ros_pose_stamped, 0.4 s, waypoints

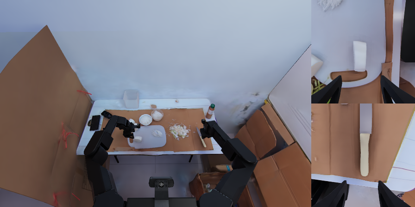R 535 -360 92, 0 1 -100, 18 -98 0, 43. L 551 201 113, -1 -35 -94, -100 -1 2, 54. Camera -74 16 1183, 66 1 -75, 0 -100 -1
right_pose: {position: {x: 0.5350, y: -0.3603, z: 0.0921}, orientation: {x: -0.996, y: -0.089, z: 0.000, w: 0.003}}
right_gripper: {position: 0.0426}
left_pose: {position: {x: 0.5515, y: 0.2006, z: 0.1125}, orientation: {x: 0.699, y: -0.693, z: 0.121, w: 0.131}}
left_gripper: {position: 0.0545}

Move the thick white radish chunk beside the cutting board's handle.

right_pose: {position: {x: 0.5351, y: -0.3613, z: 0.0919}, orientation: {x: -0.996, y: -0.091, z: 0.000, w: 0.000}}
right_gripper: {position: 0.0442}
left_pose: {position: {x: 0.5535, y: 0.2026, z: 0.1185}, orientation: {x: 0.694, y: -0.699, z: 0.121, w: 0.126}}
left_gripper: {position: 0.0548}
